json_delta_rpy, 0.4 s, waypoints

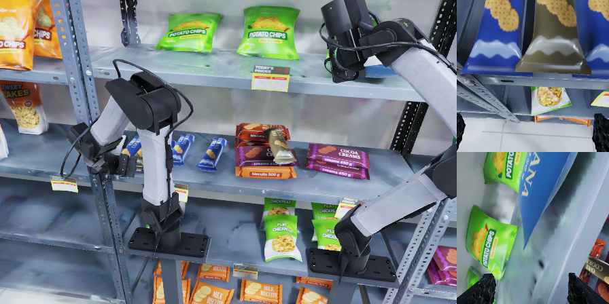R 225 -159 465, 95 -14 -27, -30 -29 -91, 53. L 238 461 73, 74 5 -67, 4 -100 -2, 92. Camera -566 20 636, 86 10 -50, 13 -99 3

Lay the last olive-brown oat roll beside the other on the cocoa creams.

{"left": {"position": {"x": 3.9, "y": -10.1, "z": 7.5}, "rotation": {"roll": -1.9, "pitch": -2.6, "yaw": -2.3}, "grip": 1.00}}
